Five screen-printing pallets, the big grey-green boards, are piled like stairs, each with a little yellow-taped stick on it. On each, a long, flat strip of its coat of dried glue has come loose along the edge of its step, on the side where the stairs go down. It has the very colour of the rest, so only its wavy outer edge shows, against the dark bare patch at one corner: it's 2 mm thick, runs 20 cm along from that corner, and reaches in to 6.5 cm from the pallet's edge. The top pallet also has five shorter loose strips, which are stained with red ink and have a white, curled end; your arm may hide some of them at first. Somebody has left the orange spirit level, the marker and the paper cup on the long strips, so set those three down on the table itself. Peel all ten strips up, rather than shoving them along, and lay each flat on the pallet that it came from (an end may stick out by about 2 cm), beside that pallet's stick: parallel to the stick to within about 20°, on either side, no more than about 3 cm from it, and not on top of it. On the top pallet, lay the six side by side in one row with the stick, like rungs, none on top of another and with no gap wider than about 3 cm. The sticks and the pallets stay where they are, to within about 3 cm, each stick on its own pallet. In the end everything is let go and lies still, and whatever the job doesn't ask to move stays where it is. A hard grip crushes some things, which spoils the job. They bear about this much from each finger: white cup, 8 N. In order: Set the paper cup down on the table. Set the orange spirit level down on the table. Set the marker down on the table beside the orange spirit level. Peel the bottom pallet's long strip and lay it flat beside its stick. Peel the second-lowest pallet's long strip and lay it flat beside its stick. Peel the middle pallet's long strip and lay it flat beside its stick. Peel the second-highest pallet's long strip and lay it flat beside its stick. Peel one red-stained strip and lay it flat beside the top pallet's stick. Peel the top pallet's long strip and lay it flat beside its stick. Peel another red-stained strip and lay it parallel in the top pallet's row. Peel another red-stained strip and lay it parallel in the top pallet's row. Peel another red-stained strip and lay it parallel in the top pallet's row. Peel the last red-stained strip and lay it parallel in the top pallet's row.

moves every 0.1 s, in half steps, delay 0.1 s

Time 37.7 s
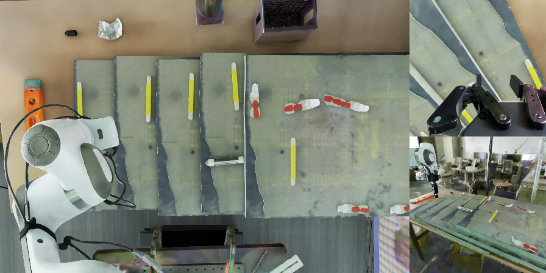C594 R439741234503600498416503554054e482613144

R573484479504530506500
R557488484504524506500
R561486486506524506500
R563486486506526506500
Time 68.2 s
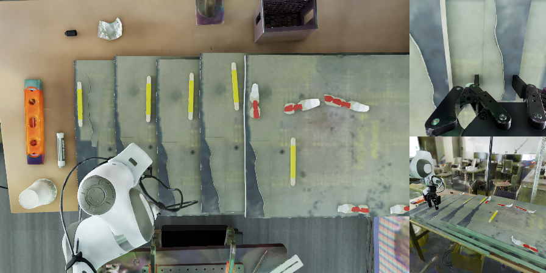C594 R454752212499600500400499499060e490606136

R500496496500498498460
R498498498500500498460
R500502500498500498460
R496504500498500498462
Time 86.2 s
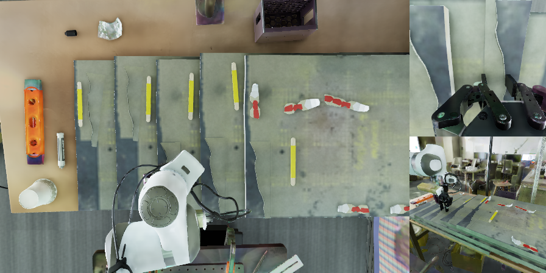C594 R484745209500600501400500499038e499599123

R498370498
R496388496
R495420492
R493458488
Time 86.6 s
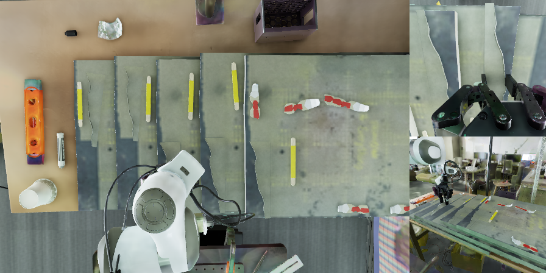C594 R484733210502600501400502499038e499597117

R493482488
R493492488
R491492489
R493492492
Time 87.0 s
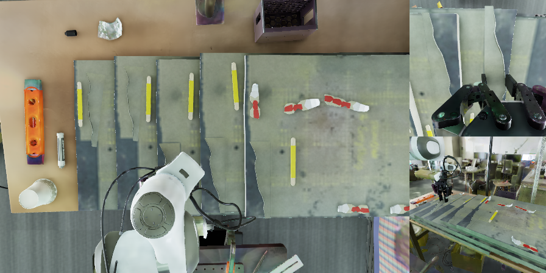C594 R484730210501600501400501498038e499596113

R496490494
R500492498
R502492498
R504496500
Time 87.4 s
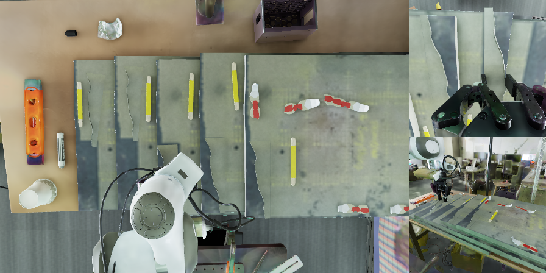C594 R483729209500600500400500498038e499596113

hold
R504502500
R504504500
hold
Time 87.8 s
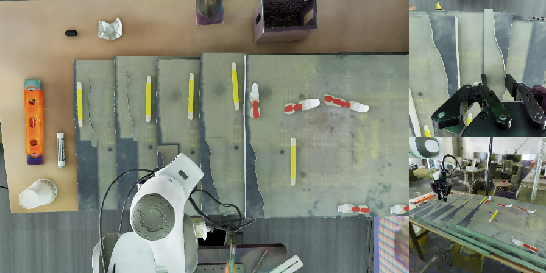C594 R483729209500600500400500498038e499596112

hold
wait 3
R500502530500502502490
R500502560
R502504588500506502490
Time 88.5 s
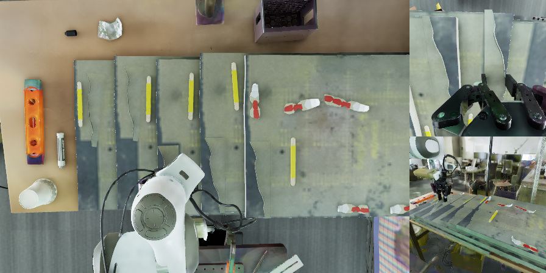C594 R484728210500600501400500498038e499597114

R501508608500506500490
R501514612496506500490
R502518614496506498490
R504518616494508498490
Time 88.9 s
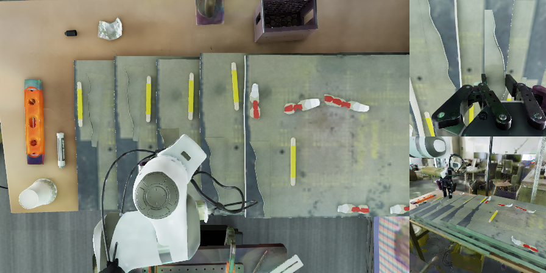C594 R484727221499600502400499500038e499598120

R506518616496508498490
R508518616496508496490
R508518618496510496490
R508520616496510496490
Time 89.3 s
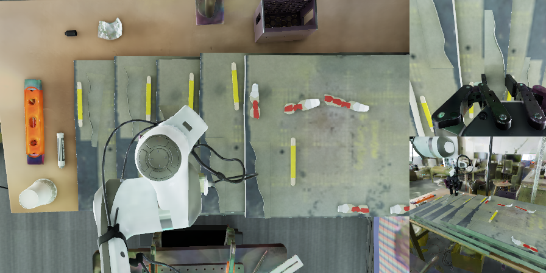C594 R484728236498600502400498502038e499603132

R508526616496510496490
R510532616496510494490
R508532594496508494490
R509550574496508494490
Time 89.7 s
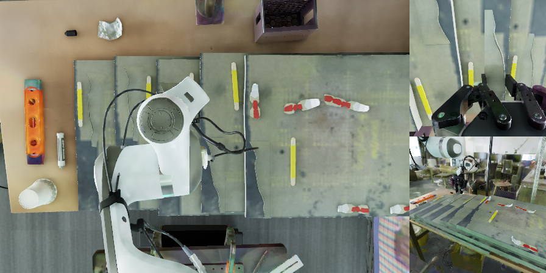C594 R484729250497600502400497505038e499609142

R508560554496506494490
R509566540496506494490
R508556532497506492490
R508550528499506492490
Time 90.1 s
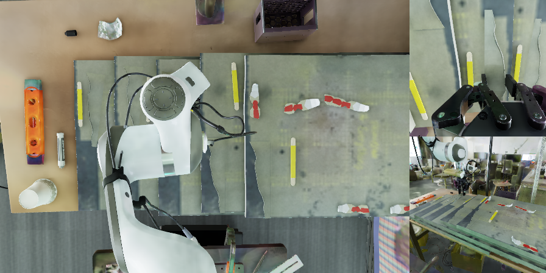C594 R484735256497600500400496506038e499615149

R508544524499504492490
R507540522502504494490
R507538520502504494490
R507538520504504494490
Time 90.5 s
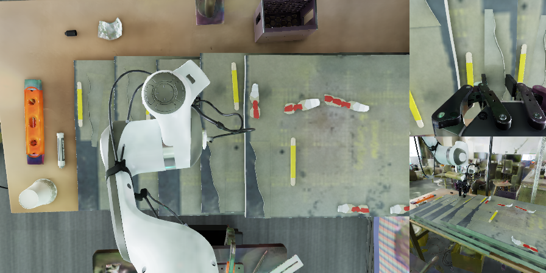C594 R484739256497600499400497507038e499617152

R507538520504504494490
R507538520504504494490
R507534518504502494490
R507528518502502494490
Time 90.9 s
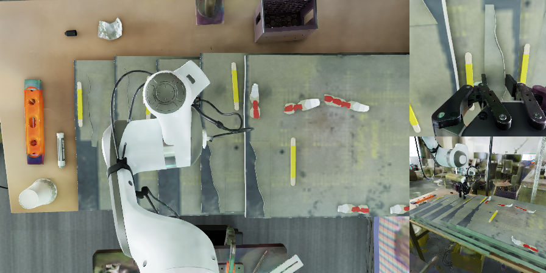C594 R484742257497600499400497507038e499618153

R509522515502502494490
R509518515504502494490
R509516515504502494490
R509516515504502494490
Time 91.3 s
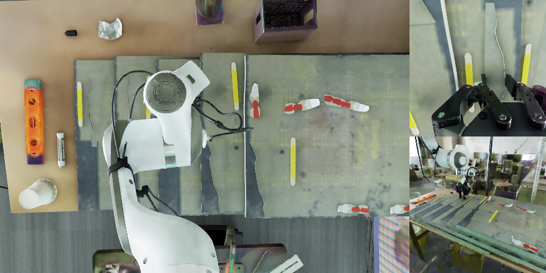C594 R484743257497600499400497507038e498619154

R507516514502502494490
R503512510
R499508508
R496502504
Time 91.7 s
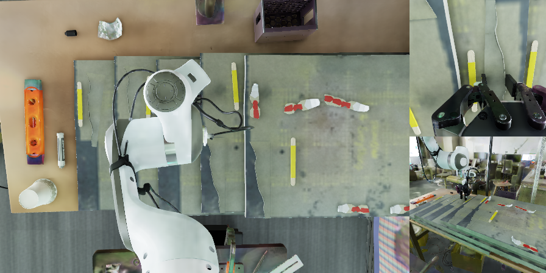C594 R485745259499600500400499508038e498620155

hold
hold
R502496498
R502498496
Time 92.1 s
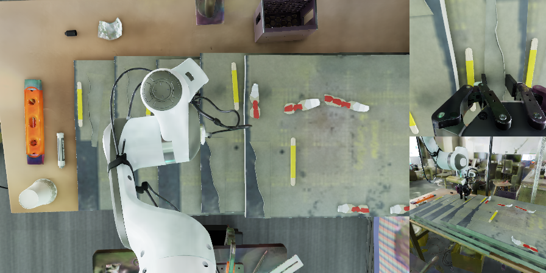C594 R485745259500600500400500508038e497621156

R502498496
R500498496
R500498496
R500498496
R500498496
R500498496
R500498496
R500498496
R500498496
R500498496
R500498496
R500498496
R500496496500500500514
R500494496500500500510
R503464492500500500510
R505436488
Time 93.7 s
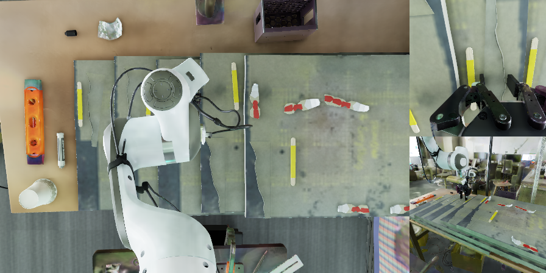C594 R485745259500600501400500508049e498620155

R520428463498498500511
R532432438498498500511
R536452433498496500509
R543472421
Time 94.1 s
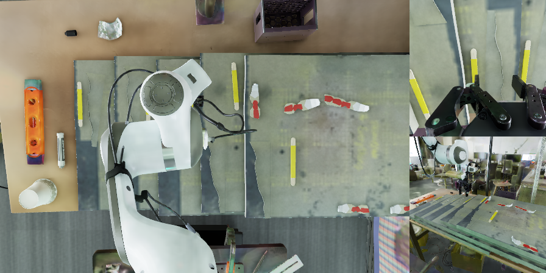C594 R488735255500600501400500508060e499615149

R546484413498494500500
R550490408500492502500
R541492425502494502500
R541492427504494502500
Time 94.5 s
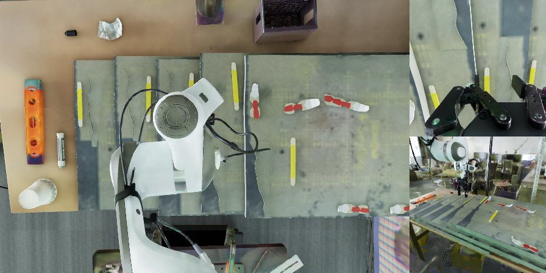C594 R494733245501600498400501506060e500609142

R541490425504494502500
R545490419504494504500
R538490433506494504500
R540488431506494504500
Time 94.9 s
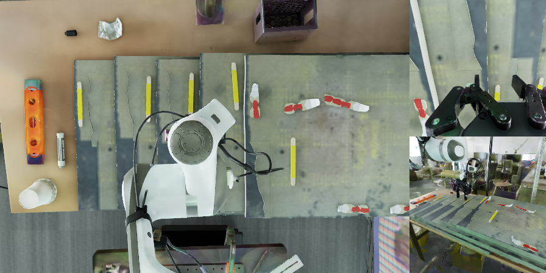C594 R500733234501600497400501504060e502604134

R539486429506494504500
R543486421506494504500
R534488438506496504500
R532498442506496506500
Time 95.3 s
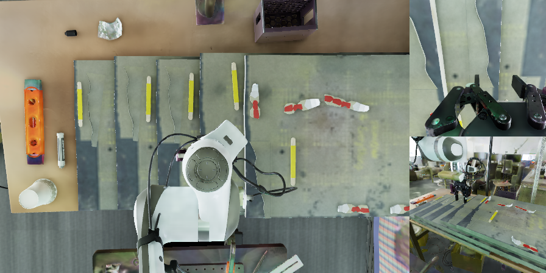C594 R506732223502600497400502502060e503600126

R529506448506496506500
R527512454506496504500
R520522471506496504500
R513526485506498504500
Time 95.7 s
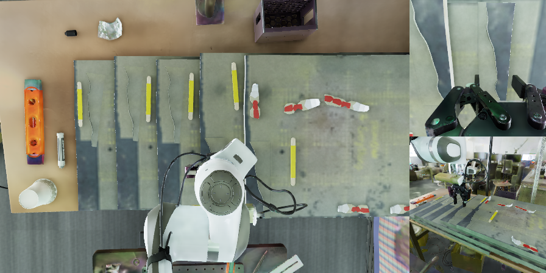C594 R511733214501600497400501500060e504598120

R506526498506498504500
R504524506506498504500
R503524512506500504500
R505524514506500504500
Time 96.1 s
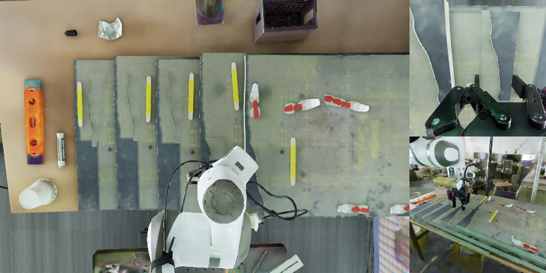C594 R512736211501600498400501499060e504598120

R505526516506500504500
R507526516
R507524516
R505518518
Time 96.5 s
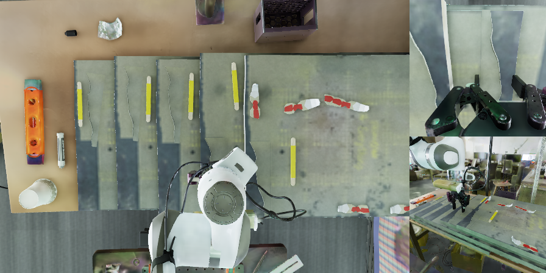C594 R512739210501600498400501500060e504598121

R505512518
R505508518
R505506518
R505506518
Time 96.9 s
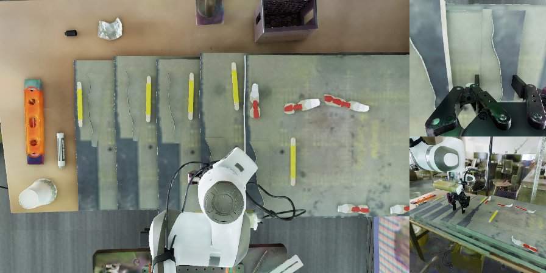C594 R512740210501600498400501500060e504599122

R505506518
R505506516
R503504512
R501502508
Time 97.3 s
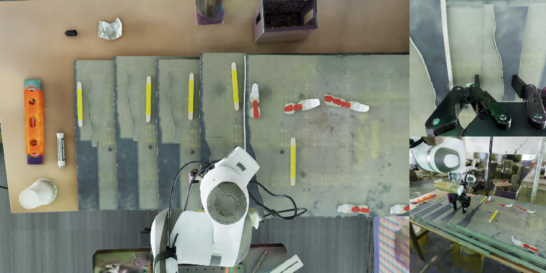C594 R512741211499600500400499500060e505599122

R499500508
R498498506
R498498504
hold
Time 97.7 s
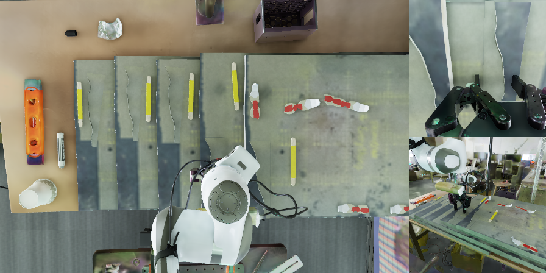C594 R513741212499600501400499500060e505599123

hold
hold
hold
R498498498498500498460
R498498498498500498460
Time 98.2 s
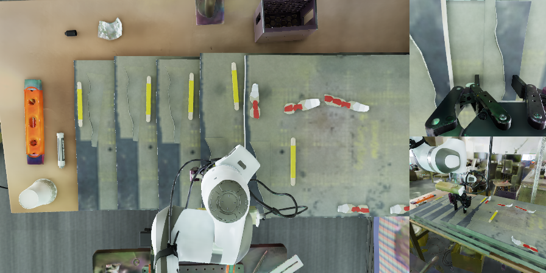C594 R513741213499600501400499500058e505599123

R498498498498500498460
R498500496498500498460
R496502494498500498462
R496502494498500498462
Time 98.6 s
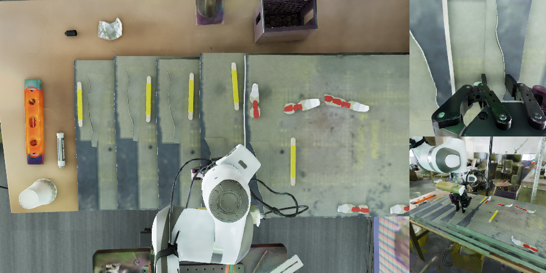C594 R513741213499600501400499500038e505599123

R496470494498500498462
R496440494
R496402494
R496370494
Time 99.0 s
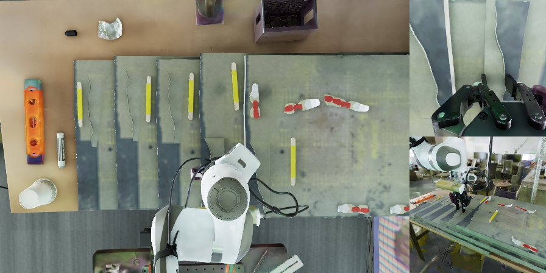C594 R513738213500600499400500499038e505599122

R500390496
R504424494
R505462492
R506486494
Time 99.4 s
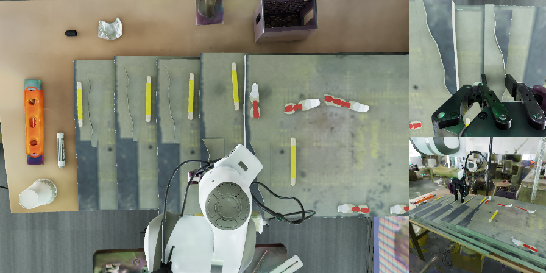C594 R512725213500600500400500499038e504596113

R506496494
R506496494
R506496496
R506494496
